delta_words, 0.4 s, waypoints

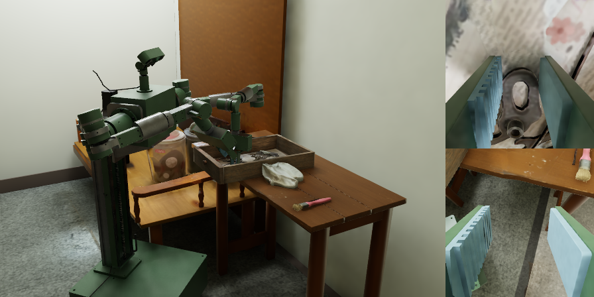R 24 568 1496, 47 77 44, 69 0 -73, 39. L 59 782 1940, 0 100 0, -87 0 49, 25. Camera 804, 0 34 94, 100 0 0

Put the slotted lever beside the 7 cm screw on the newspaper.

R right 0 close 1 L up 34 cw 1 close 25
